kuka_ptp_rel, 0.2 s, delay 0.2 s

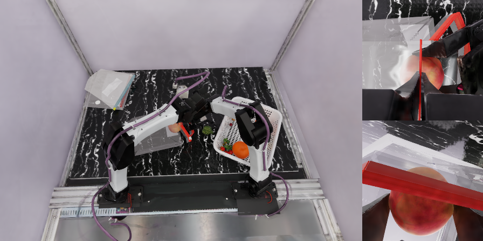R joints 29 120 82 -31 -44 97, 318 40 86, -12 73 -67, -87 -40 -29, 75. L joints -52 108 95 -58 -41 -50, 324 43 159, 67 20 -71, 15 -98 -14, 1. Camera -176 37 954, 51 -2 -86, -3 -100 0

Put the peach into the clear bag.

R: GRIP(34.0)
L: PTP_REL {A1 0.02, A2 0.08, A3 0.18, A4 -0.09, A5 0.00, A6 0.01}
L: GRIP(0.0)
